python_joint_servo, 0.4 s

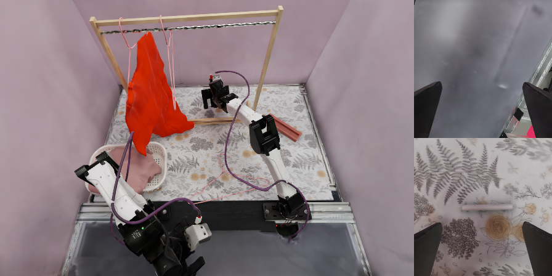R joints 30 146 127 -22 13 12, 577 -1 69, 75 18 -63, 23 -97 -1, 92. L joints -138 68 64 -59 -23 -75, -179 97 189, -3 -58 -82, -84 -43 34, 93. Camera -190 25 961, 51 2 -86, 0 -100 -2
right.servo_j([0.532, 2.552, 2.222, -0.384, 0.220, 0.205])
right.gripper.move(0.092)
left.servo_j([-2.415, 1.181, 1.121, -1.037, -0.409, -1.302])
left.gripper.move(0.093)

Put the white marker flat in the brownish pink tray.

right.servo_j([0.503, 2.768, 2.528, -0.515, 0.198, 0.193])
right.gripper.move(0.093)
